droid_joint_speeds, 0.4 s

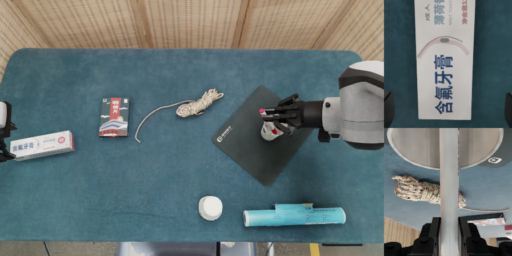R joints -29 19 13 -126 64 122 -2, 554 -244 140, 23 77 -59, -96 29 0, 13. L joints 16 14 14 -130 -6 144 67, 460 525 106, -1 0 -100, -97 -23 1, 85. Camera 233 -21 857, 36 1 -93, 3 -100 0

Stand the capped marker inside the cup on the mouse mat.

[-0.01, 0.06, -0.01, 0.01, 0.01, 0.02, -0.05, 1.00, 0.00, 0.00, 0.00, 0.00, 0.00, 0.00, 0.00, 0.00]
